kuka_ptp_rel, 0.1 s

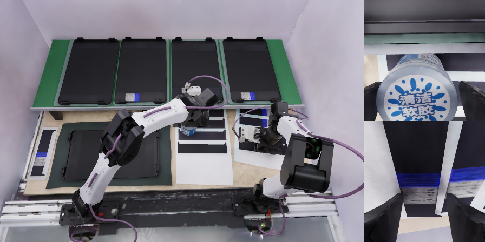R joints -15 82 41 -42 -1 -95, 223 -401 18, 10 -3 -99, 98 -17 10, 52. L joints -54 130 108 -48 -24 -48, 328 -71 48, 49 -2 -87, -3 -100 0, 90. Camera -180 19 963, 49 -6 -87, -6 -100 3

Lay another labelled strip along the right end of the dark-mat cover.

R: PTP_REL {A1 -0.24, A2 -3.31, A3 -2.72, A4 2.11, A5 -0.34, A6 -0.21}
R: GRIP(41.0)
L: GRIP(89.6)
